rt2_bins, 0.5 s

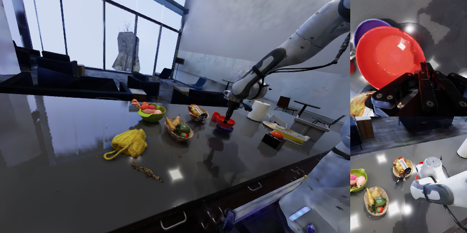R 520 -124 125, 11 -13 -99, -62 77 -17, 4. Camera -10 592 425, 79 -47 -40, -41 -88 22

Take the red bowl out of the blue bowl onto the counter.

0 96 172 119 128 128 128 255
